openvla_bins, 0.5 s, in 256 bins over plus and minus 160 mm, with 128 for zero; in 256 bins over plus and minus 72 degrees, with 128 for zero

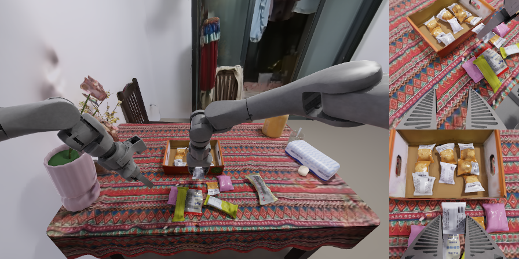R 18 204 747, 0 65 76, 100 0 0, 53. L -206 210 654, 22 61 76, 76 37 -53, 70. Base. Camera 677, 0 -82 -57

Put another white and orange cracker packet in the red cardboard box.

125 105 114 129 128 128 106 128 128 128 128 128 128 152 128 128 128
